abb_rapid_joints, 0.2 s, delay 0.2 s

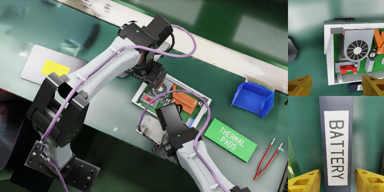R joints 45 93 45 -32 -7 -36, 185 -18 14, 3 20 -98, 99 -15 0, 37. L joints -18 108 82 -63 8 -10, 329 102 92, -2 -14 -99, -14 -98 14, 55. Camera 57 -7 1064, 22 9 -97, 39 -92 0
T_ROB_R: MoveAbsJ [44.9,93.1,44.9,-32.3,-6.7,-36.0], vmax, fine, tool0;
T_ROB_R: g_MoveTo 36.5;
T_ROB_L: MoveAbsJ [-17.6,107.6,82.1,-63.1,8.1,-9.6], vmax, fine, tool0;
T_ROB_L: g_MoveTo 55.5;

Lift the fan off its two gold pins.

T_ROB_R: MoveAbsJ [45.0,88.7,50.0,-42.0,-6.7,-36.0], vmax, fine, tool0;
T_ROB_R: g_MoveTo 35.9;
T_ROB_L: g_MoveTo 56.2;
